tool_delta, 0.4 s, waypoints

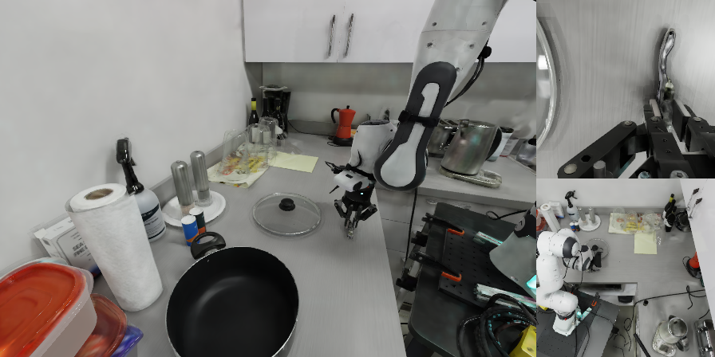R 274 477 559, 0 100 0, 97 0 -24, 16. Camera 494, 0 48 88, 100 -1 0

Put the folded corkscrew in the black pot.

R496499436499500498484
